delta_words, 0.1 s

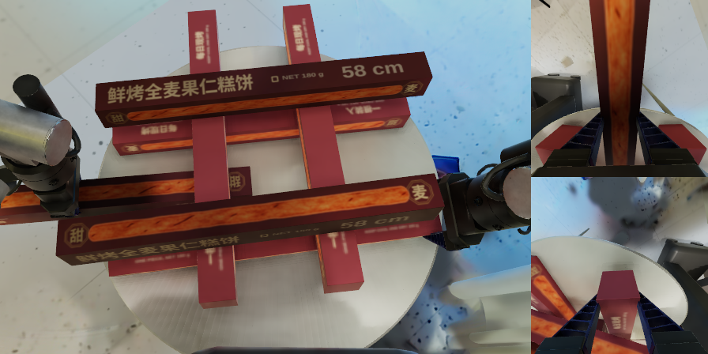R 311 833 235, -21 97 13, 13 16 -98, 56. L -337 859 282, -10 99 -2, -10 0 99, 52. Camera 901, 2 93 36, 100 -2 0

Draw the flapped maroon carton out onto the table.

R right 0 tipaway 0 close 6 L left 38 up 1 near 4 ccw 1 tipleft 1 close 5
